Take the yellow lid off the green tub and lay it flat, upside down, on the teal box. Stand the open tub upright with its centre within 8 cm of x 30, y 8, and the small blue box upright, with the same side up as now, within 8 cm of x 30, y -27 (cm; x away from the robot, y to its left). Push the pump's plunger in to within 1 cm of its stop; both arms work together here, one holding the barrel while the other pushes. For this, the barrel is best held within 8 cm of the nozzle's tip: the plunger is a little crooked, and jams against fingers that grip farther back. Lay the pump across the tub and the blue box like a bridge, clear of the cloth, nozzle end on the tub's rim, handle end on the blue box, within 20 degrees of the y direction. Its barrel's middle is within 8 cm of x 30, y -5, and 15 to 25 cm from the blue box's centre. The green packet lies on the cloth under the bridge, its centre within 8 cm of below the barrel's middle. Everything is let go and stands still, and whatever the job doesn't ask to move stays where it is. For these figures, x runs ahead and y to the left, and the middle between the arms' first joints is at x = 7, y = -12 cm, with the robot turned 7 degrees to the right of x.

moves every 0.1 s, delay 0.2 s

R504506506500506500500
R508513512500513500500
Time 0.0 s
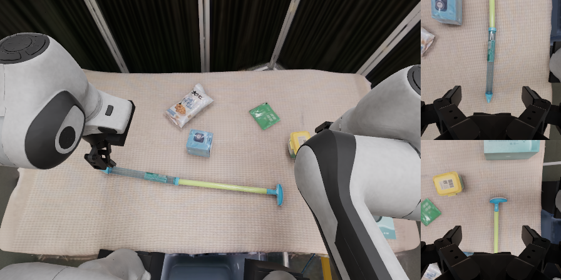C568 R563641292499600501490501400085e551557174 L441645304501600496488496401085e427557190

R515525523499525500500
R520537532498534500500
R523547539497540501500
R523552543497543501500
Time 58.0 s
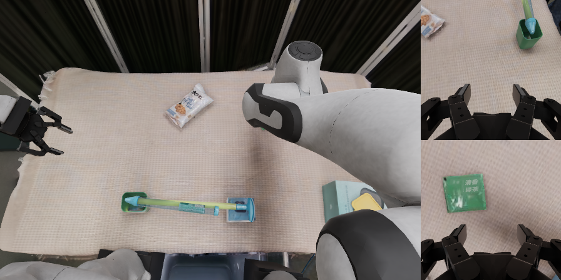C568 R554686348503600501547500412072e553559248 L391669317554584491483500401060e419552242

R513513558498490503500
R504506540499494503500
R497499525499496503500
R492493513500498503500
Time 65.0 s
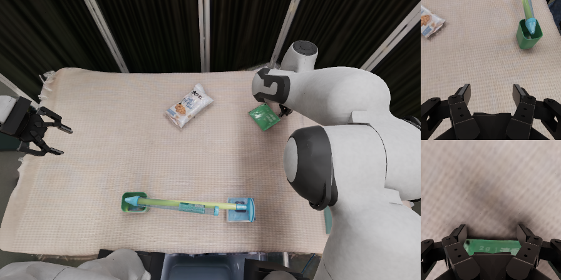C568 R566716374499600499561500420072e557586278 L391669317554584491483500401060e419552242

R482496483
R483497483502501499500
R483497483
R483496483
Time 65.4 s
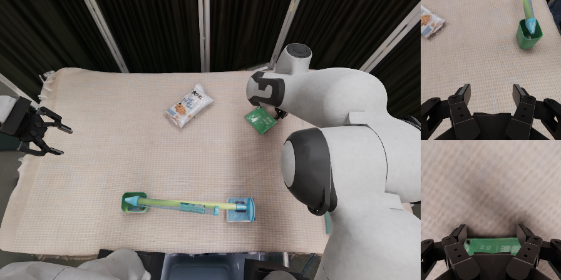C568 R561716371499600498562499421072e555584277 L391669317554584491483500401060e419552242

R483496483
R483496483502501498500
R483497483
R484497483
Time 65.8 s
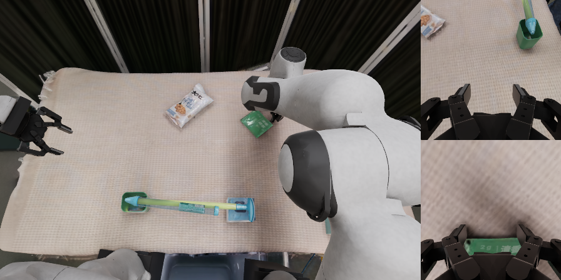C568 R556716367499600498562499422072e553582275 L391669317554584491483500401060e419552242

R484497483502501498500
R485496483
R485496482502500498500
R485496482
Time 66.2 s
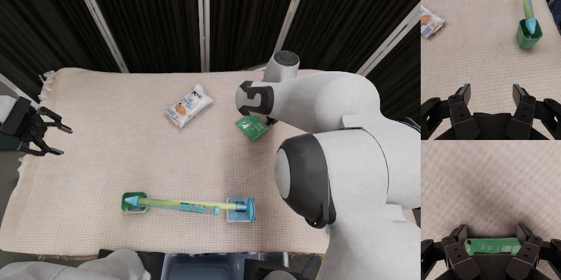C568 R551716364499600498563499422072e551580273 L391669317554584491483500401060e419552242

R485497483
R485497483
R485497483502500498500
R485497483
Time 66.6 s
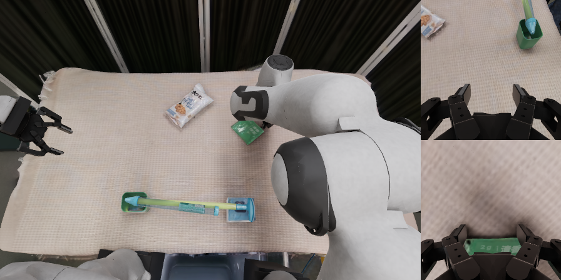C568 R546716360499600498564499423072e549578272 L391669317554584491483500401060e419552242

R485498482
R489498486
R494498489
R498498492
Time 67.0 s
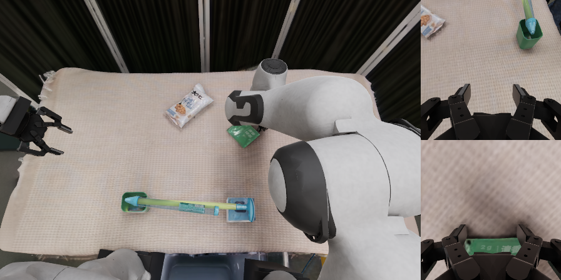C568 R542716357499600498565499424072e548576270 L391669317554584491483500401060e419552242

R500498494
R500498495
R500498495
R500498495
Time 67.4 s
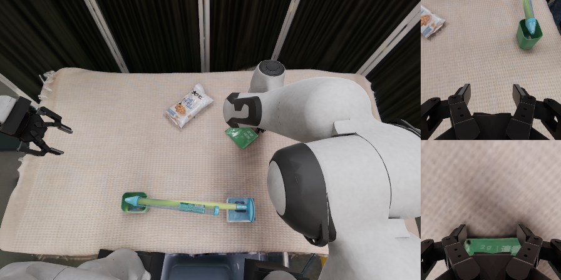C568 R541716356499600498565499424072e547576270 L391669317554584491483500401060e419552242

R500498497
R500498499
hold
hold
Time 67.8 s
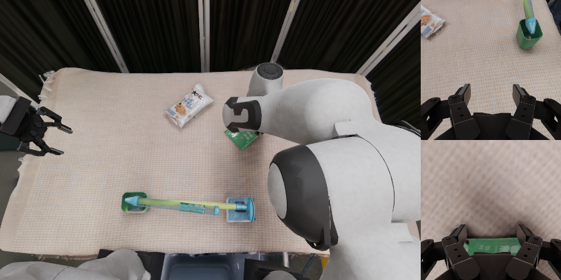C568 R541716354500600499564499423072e547575269 L391669317554584491483500401060e419552242

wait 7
R498501498
R494501496500499500500
R491500493
R489500491
R487499489
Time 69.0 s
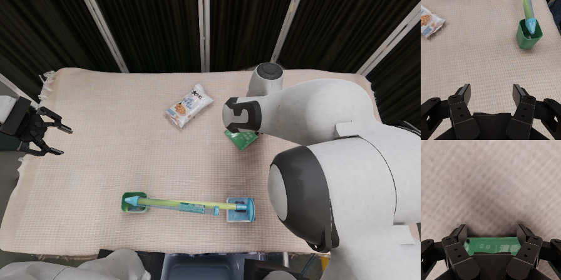C568 R540715354501600500564500423072e547574268 L391669317554584491483500401060e419552242

R487498488500499500500
R486497486
R486497485500498500500
R485497484
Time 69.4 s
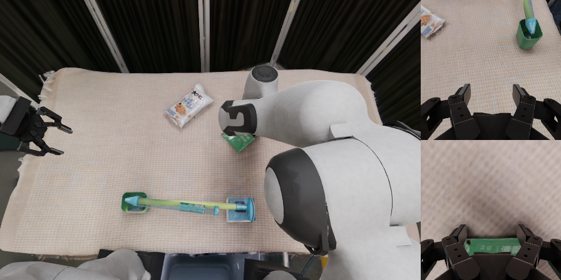C568 R537716352501600500565499424072e545574268 L391669317554584491483500401060e419552242

R484497483
R484497482
R483497482500499501500
R484497482
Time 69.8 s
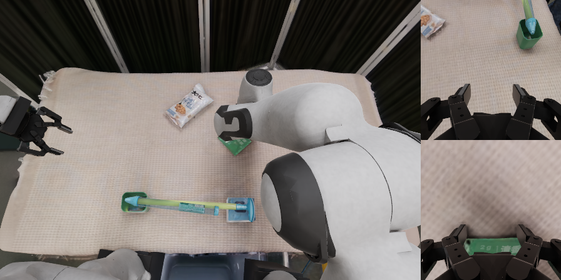C568 R533716349501600500566499425072e544573266 L391669317554584491483500401060e419552242

R484497482500498501500
R484497482
R484497483
R484498482500499500500
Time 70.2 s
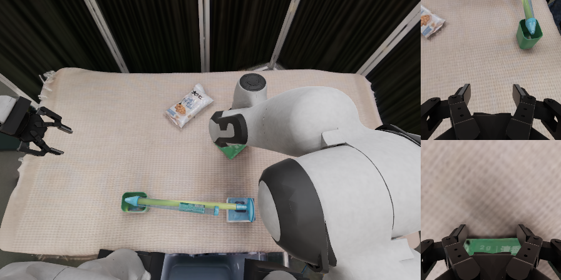C568 R528716345501600500567499426072e543572265 L391669317554584491483500401060e419552242

R484498482
R484497482500498500500
R484498482
R484498482
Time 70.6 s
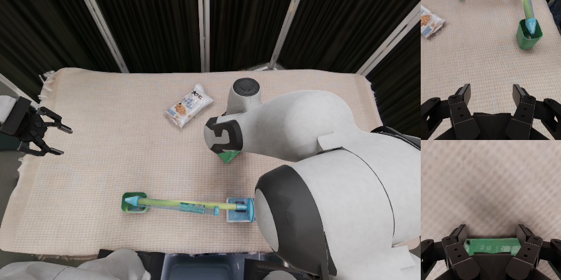C568 R524716342501600500568499427072e541570263 L391669317554584491483500401060e419552242

R485498482500498500500
R484498482
R484498481
R484498481500498501500
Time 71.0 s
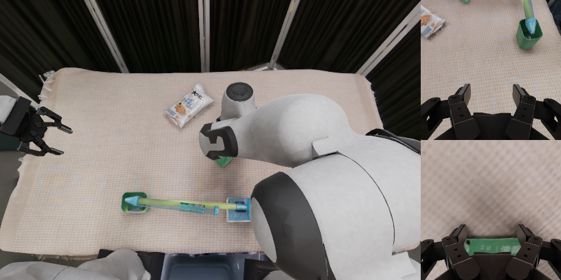C568 R520716338501600500569499428072e540569262 L391669317554584491483500401060e419552242

R484498481
R485498481
R485498481500498500500
R485498481
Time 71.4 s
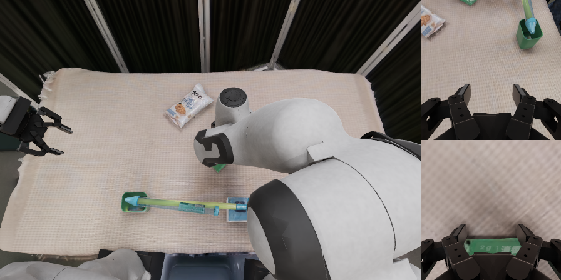C568 R515716334501600500571499429072e538568260 L391669317554584491483500401060e419552242

R484498481
R484498481500498500500
R485498481
R486498481500498501500
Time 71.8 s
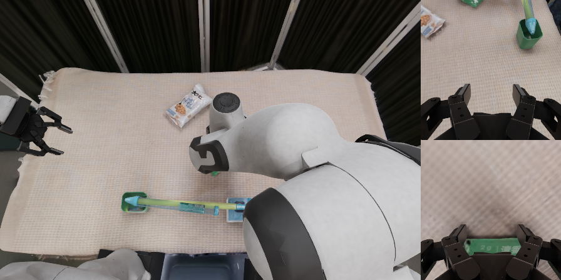C568 R511716330501600500572499430072e537567258 L391669317554584491483500401060e419552242

R486499481500498501500
R486499481500497501500
R486498481
R485498481500498500500
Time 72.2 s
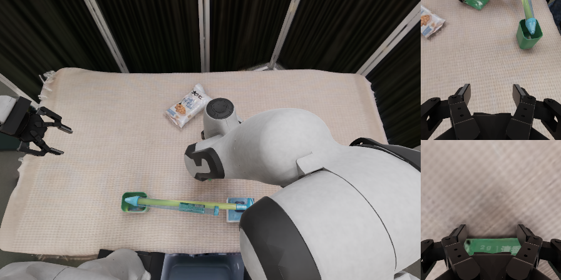C568 R507716326501600500573500432072e536567257 L391669317554584491483500401060e419552242

R485498480500498500500
R485499480500498500500
R485499481500497500500
R486499481
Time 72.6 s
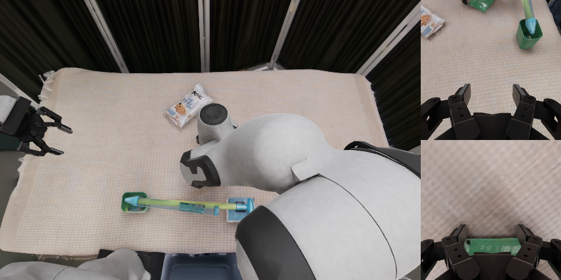C568 R503716322501600500575500434072e534566255 L391669317554584491483500401060e419552242

R486499481499497500500
R486499480
R486499480499497500500
R486499479500497500500
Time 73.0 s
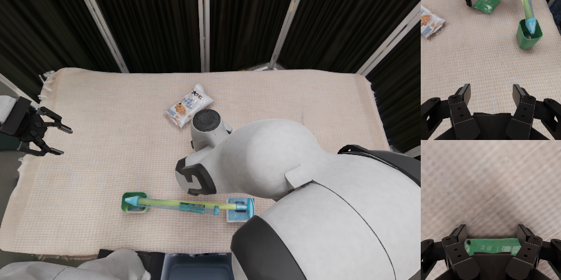C568 R499716318501600500577500436072e533565253 L391669317554584491483500401060e419552242

R486499479500496500500
R486499479500496501500
R487499479499496501500
R487499480499496500500
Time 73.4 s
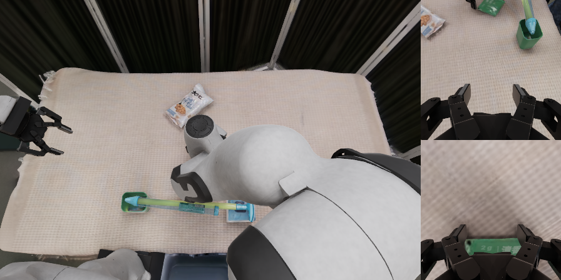C568 R495716314501600500579500439072e532565252 L391669317554584491483500401060e419552242

R488499480500496500500
R487499480500496500500
R487499479500496500500
R487499479499495500500
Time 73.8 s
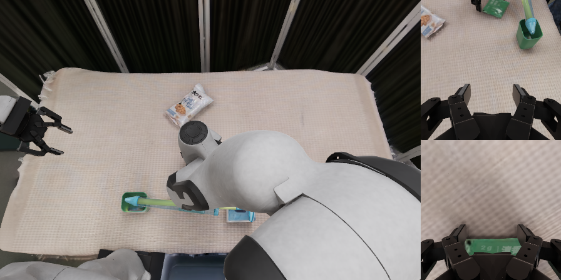C568 R491716310501600500582500442072e531564251 L391669317554584491483500401060e419552242

R487499479499495500500
R488499479500494500500
R488499479500494500500
R488499478500494500500
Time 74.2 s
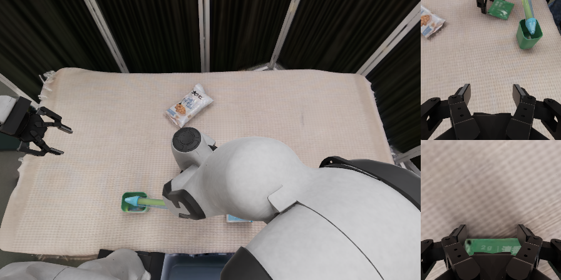C568 R487716305501600500584500446072e530564249 L391669317554584491483500401060e419552242

R488499479499493500500
R489499480499493500500
R490499481500492500500
R491499482500492500500
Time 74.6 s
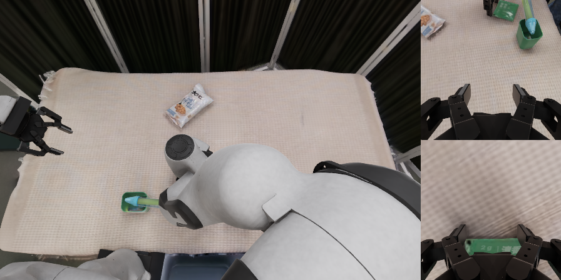C568 R483716300501600500587500452072e529563247 L391669317554584491483500401060e419552242

R491499481500491500500
R491500481499491500500
R492499482499490500500
R495500486499492500500
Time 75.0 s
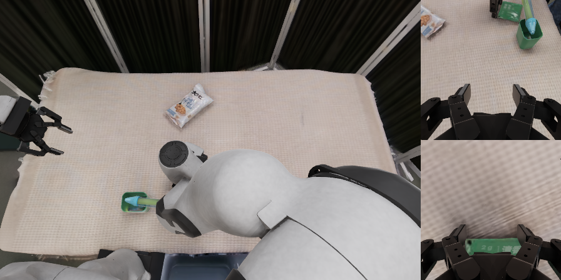C568 R480715296501600501591500457072e528563246 L391669317554584491483500401060e419552242

R498500490499494500500
R500499494499496500500
R501499495499496500500
R501499495499497500500
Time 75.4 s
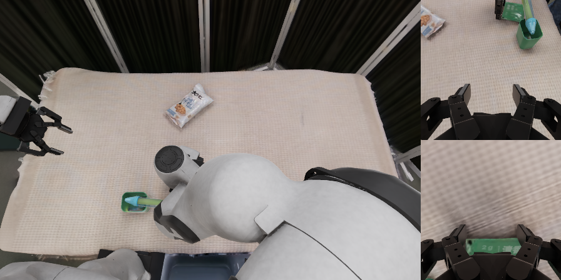C568 R478715294501600500592500462072e527563246 L391669317554584491483500401060e419552242

R501499495500497500500
R501499496
R501499497
hold
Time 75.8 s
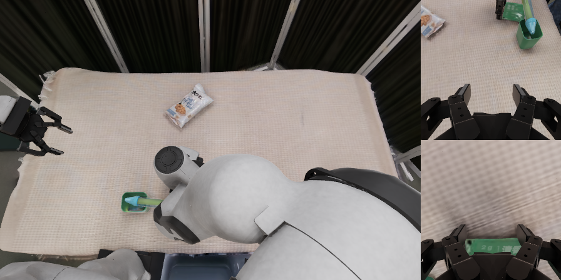C568 R478715293501600500593499464072e527563245 L391669317554584491483500401060e419552242

hold
hold
hold
hold
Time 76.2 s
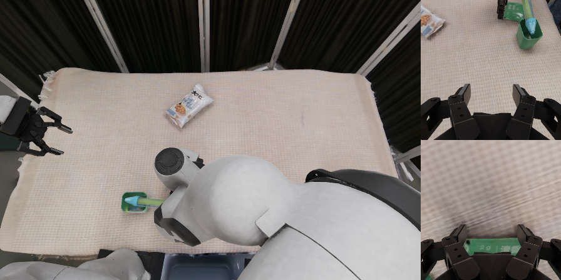C568 R478715292501600500594499465072e528562245 L391669317554584491483500401060e419552242

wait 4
R503491508
R505481514
R509461523
R512445528
R514433529
R515426526
R527433522
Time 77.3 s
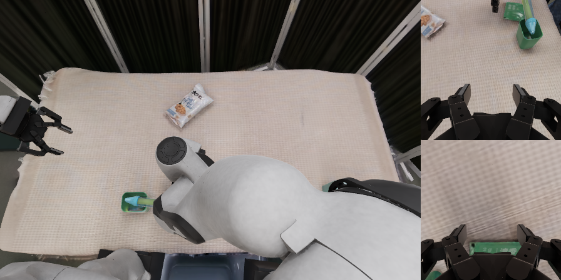C568 R481706299500600502594500465072e533559240 L391669317554584491483500401060e419552242

R539441518
R554457515497500500500
R565470513497500500500
R571479511497500500500
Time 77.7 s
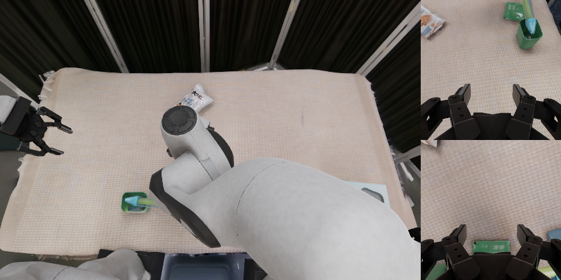C568 R488686307501600503594500465072e542553230 L391669317554584491483500401060e419552242

R573483509497500500500
R572482508
R570481507
R569480508
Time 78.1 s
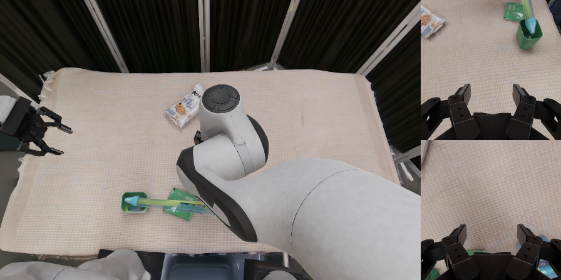C568 R509679313501600502594500465072e549550223 L391669317554584491483500401060e419552242

R568480508
R559483506
R550485505
R530491501
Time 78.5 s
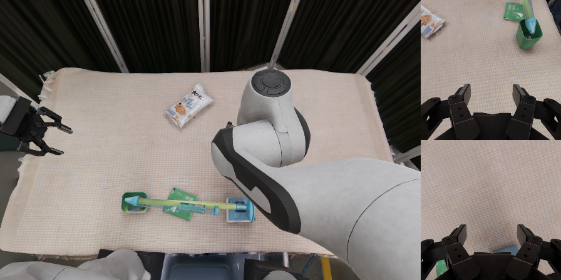C568 R531674318501600502593500464072e554549218 L391669317554584491483500401060e419552242

R515495499
R505497498
R502499497
R502499497
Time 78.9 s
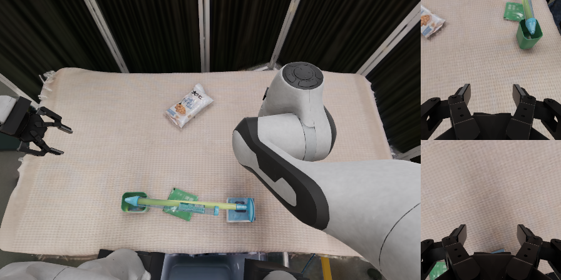C568 R540671319500600502593501464072e556549216 L391669317554584491483500401060e419552242

R501498499
R501498500
R500498502
R500499502
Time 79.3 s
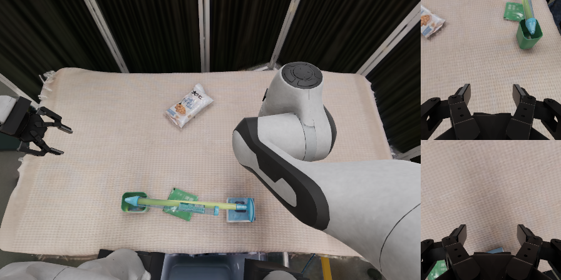C568 R541671318500600500594500465072e556549216 L391669317554584491483500401060e419552242

hold
hold
hold
hold
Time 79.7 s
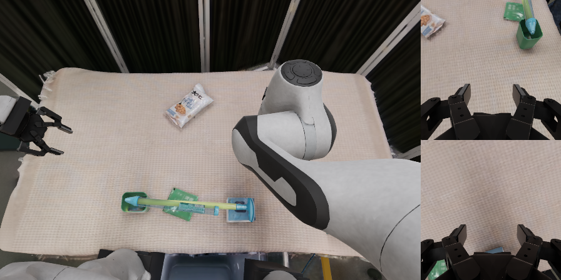C568 R540670318501600500594500465072e556549216 L391669317554584491483500401060e419552242

hold
hold
hold
hold
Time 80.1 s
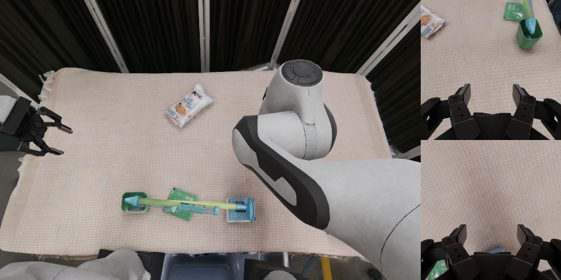C568 R541670318501600500594499465072e556549216 L391669317554584491483500401060e419552242

hold
hold
hold
hold
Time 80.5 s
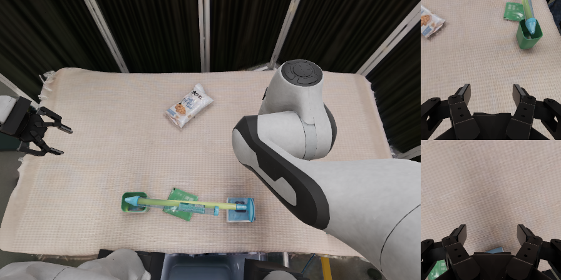C568 R541670318501600500594499465072e556549216 L391669317554584491483500401060e419552242

hold
hold
hold
hold
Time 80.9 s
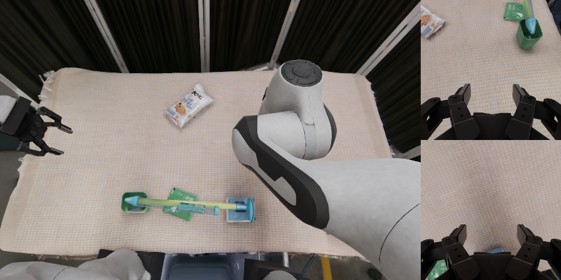C568 R541671318501600500594499465072e556549216 L391669317554584491483500401060e419552242

done
